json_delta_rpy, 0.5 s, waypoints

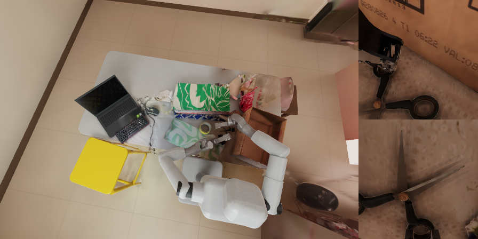R 493 -130 20, 2 -28 -96, 99 16 -3, 19. L 396 -80 21, 40 -72 -57, -87 -49 0, 15. Camera 149 284 1251, 27 5 -96, 16 -99 0

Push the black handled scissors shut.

{"right": {"position": {"x": 0.0, "y": 0.0, "z": -4.0}, "rotation": {"roll": 0.2, "pitch": 0.3, "yaw": 0.0}, "grip": 0.26}, "left": {"position": {"x": 3.6, "y": -9.5, "z": -6.0}, "rotation": {"roll": -0.2, "pitch": 0.1, "yaw": 0.4}, "grip": 0.20}}
